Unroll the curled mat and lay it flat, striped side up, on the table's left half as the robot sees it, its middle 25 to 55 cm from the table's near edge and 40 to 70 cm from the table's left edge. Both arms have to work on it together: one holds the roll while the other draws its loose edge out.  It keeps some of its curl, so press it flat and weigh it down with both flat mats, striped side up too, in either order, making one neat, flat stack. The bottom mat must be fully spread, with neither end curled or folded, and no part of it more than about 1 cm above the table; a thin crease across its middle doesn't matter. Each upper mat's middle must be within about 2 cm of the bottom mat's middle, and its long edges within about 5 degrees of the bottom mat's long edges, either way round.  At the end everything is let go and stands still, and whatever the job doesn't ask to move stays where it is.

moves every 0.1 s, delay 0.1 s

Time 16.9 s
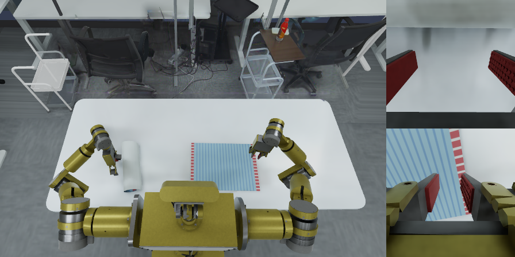C560 R589803375500600500597500476029e636762341 L391828363501599484519484403085e346770326

L508512501
L507510501500501500500
L509506503501504500500
L512502505502507500500
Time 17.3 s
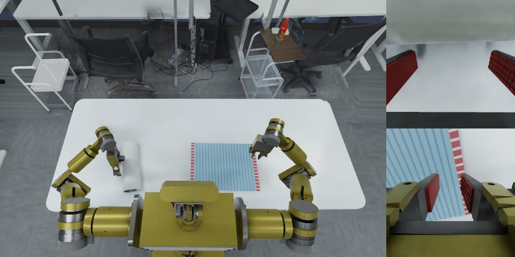C560 R590803375500600500597499476029e636762341 L395832363500599484516484403085e348772327

L513501506502507499500
L513501506502507499500
L508501504501505500500
L508500504501506500500
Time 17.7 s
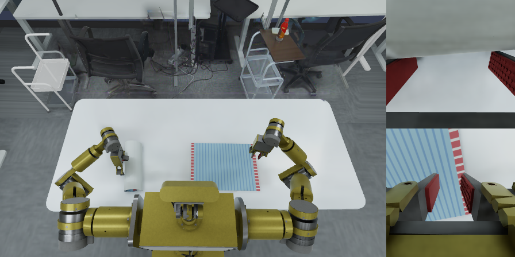C560 R589803375500600500597500476029e636762341 L399832365499599487507487401085e351773329

L511500505502508499500
L513500506502510499500
Re505496500 L511500505502509500500
Re505495500 L512500504502508500500
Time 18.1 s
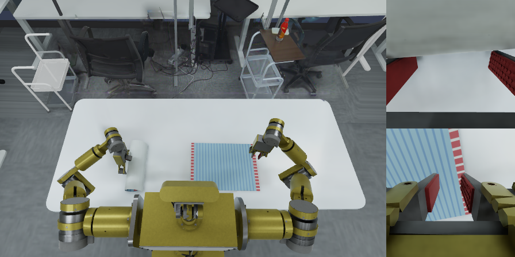C560 R589803375500600500597500476029e636761341 L404832368498599489494489401085e353772331

L513500503501509499500
L514500504501510499500e504495508
L512500504501508499500e503495507
L511500503502508500500
